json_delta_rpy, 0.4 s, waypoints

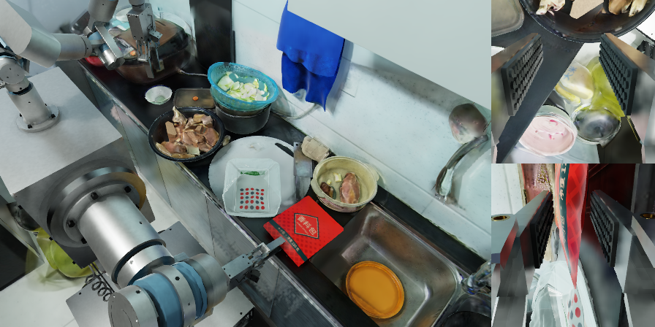R 361 -294 36, 97 -4 -26, -25 1 -97, 27. L 401 379 297, 0 0 -100, -84 -54 0, 42. Camera -21 -562 979, 43 47 -77, 74 -67 1

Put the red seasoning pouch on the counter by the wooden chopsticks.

{"right": {"position": {"x": -6.8, "y": -0.2, "z": 2.2}, "rotation": {"roll": -0.1, "pitch": 9.8, "yaw": 0.2}, "grip": 0.38}, "left": {"position": {"x": 0.8, "y": -2.1, "z": -0.2}, "rotation": {"roll": 0.1, "pitch": -0.1, "yaw": 0.1}, "grip": 0.47}}
